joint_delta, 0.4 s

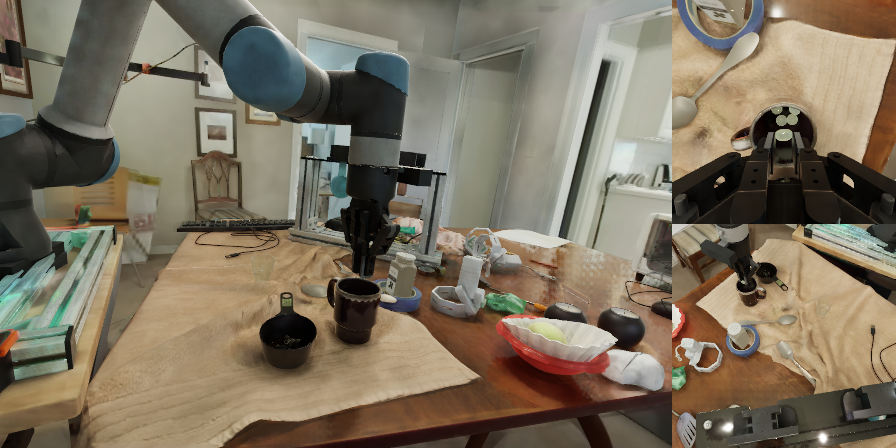R joints -207 -63 101 -129 -90 -45, 598 -151 128, 1 0 -100, 30 -95 0, 16. Camera 441 -631 302, 21 95 -22, 98 -20 9

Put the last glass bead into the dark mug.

R499504503498500495499
